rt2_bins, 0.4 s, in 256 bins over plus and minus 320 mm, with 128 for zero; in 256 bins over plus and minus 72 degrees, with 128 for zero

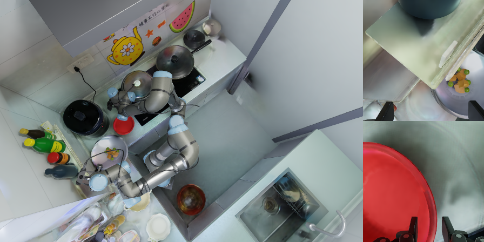R 472 -213 59, -8 25 -97, 29 -92 -26, 33. L 376 283 432, 48 3 -87, 3 -100 -2, 87. Camera -124 130 1582, 6 -26 -96, -97 -24 0

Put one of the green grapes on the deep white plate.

0 128 127 133 128 128 128 138 128 128 128 128 128 128 1
